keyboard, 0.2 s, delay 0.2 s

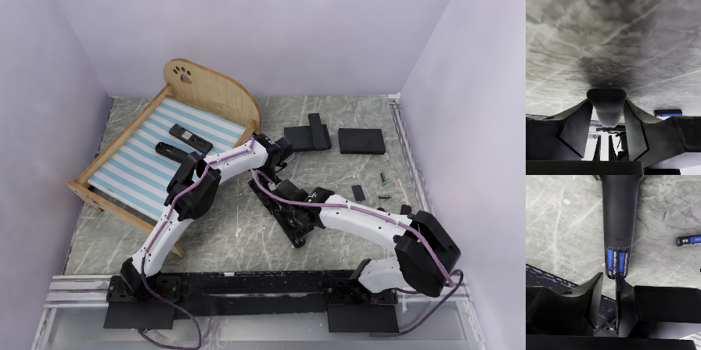R 107 898 323, -15 96 24, 86 1 52, 17. L 57 941 428, 13 97 -21, 86 0 51, 41. Camera 958, 1 86 50, 100 -2 0

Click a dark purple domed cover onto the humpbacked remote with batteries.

R> d21 r2 w18 k1 e8 z43 L> a3 s3 e3 x41
